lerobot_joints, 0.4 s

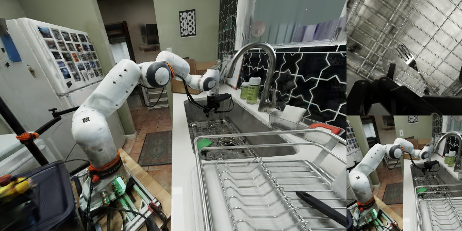R joints -9 51 3 -69 -1 121 -86, 752 -94 159, 0 0 -100, -98 21 0, 88. Camera -49 -553 627, 59 68 -44, 71 -70 -12
{"j1.pos": -9.0, "j2.pos": 50.6, "j3.pos": 2.7, "j4.pos": -69.0, "j5.pos": -0.6, "j6.pos": 120.6, "j7.pos": -85.8, "grip.pos": 100}

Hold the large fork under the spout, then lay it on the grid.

{"j1.pos": -8.6, "j2.pos": 51.2, "j3.pos": 4.3, "j4.pos": -70.2, "j5.pos": -2.2, "j6.pos": 122.2, "j7.pos": -91.5, "grip.pos": 83}
